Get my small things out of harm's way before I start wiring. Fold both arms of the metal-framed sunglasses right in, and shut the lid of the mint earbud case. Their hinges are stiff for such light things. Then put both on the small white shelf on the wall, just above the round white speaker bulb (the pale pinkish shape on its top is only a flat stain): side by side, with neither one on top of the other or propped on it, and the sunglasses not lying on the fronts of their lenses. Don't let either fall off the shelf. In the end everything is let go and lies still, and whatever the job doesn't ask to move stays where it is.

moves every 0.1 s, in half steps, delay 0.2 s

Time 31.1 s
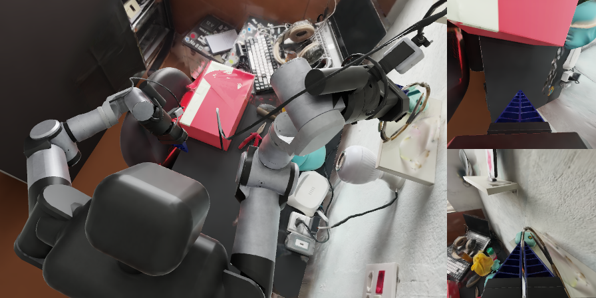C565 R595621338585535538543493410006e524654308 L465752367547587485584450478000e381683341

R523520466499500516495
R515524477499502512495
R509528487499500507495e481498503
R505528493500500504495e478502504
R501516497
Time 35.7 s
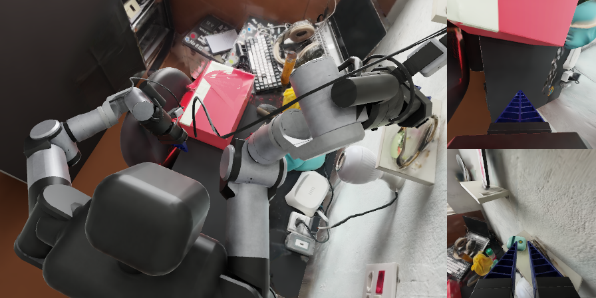C565 R597614335586533539543493410024e515646309 L465752367547587485584450478000e381683341

done
